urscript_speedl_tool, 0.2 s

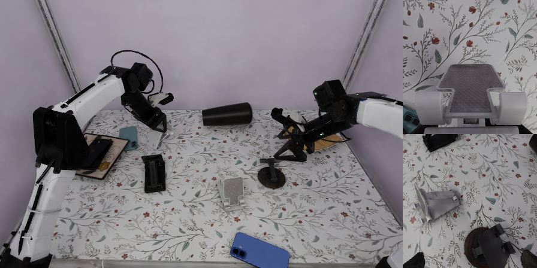R 229 490 521, -66 71 23, 36 3 93, 94. L -165 533 675, 34 92 22, 69 -9 -71, 66. Camera 668, -1 65 76, 100 1 0

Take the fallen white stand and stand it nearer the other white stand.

speedl(in_tool([0.060, -0.018, 0.001, 0.26, 0.44, 0.52]), a=5) # right
rq_move(1) # right
speedl(in_tool([0.051, 0.099, -0.067, -0.59, 0.35, -0.10]), a=5) # left
rq_move(188) # left
